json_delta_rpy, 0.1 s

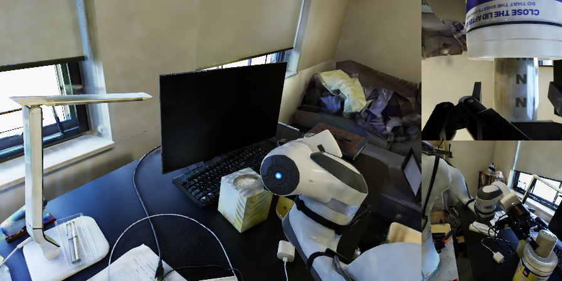R 388 -193 244, 9 -95 -31, 100 10 0, 79. Camera 235 516 616, 50 -72 -48, -80 -60 7

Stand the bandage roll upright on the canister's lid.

{"arm": {"position": {"x": -1.4, "y": 13.3, "z": 6.1}, "grip": 0.88}}
